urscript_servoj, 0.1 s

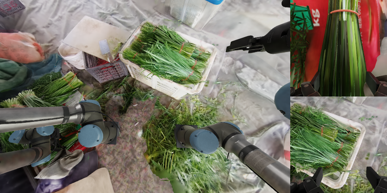R joints -73 -55 -110 -77 84 16, 378 -357 630, 50 2 -86, 0 -100 -2, 87. L joints 22 -123 -132 -19 110 162, -112 692 79, -28 -23 -93, -72 -59 36, 88. Camera 77 2 942, 28 3 -96, 4 -100 -2
servoj([-1.2751, -0.9538, -1.9213, -1.3470, 1.4635, 0.2709]) # right
rq_move(2) # right
servoj([0.3823, -2.1539, -2.3104, -0.3365, 1.9150, 2.8191]) # left
rq_move(0) # left

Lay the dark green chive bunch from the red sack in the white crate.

servoj([0.3846, -2.1614, -2.3092, -0.3308, 1.9153, 2.8215]) # left
rq_move(1) # left
